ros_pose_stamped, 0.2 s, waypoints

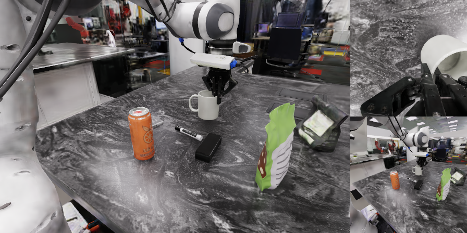R 625 -24 109, 0 0 -100, -3 100 0, 7. Camera 15 -350 397, 66 59 -47, 65 -76 -3
pose: {position: {x: 0.6249, y: -0.0236, z: 0.1094}, orientation: {x: -0.013, y: 1.000, z: 0.002, w: 0.001}}
gripper: {position: 0.0069}

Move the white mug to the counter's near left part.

pose: {position: {x: 0.5767, y: 0.0129, z: 0.1244}, orientation: {x: -0.002, y: 1.000, z: 0.000, w: -0.004}}
gripper: {position: 0.0000}
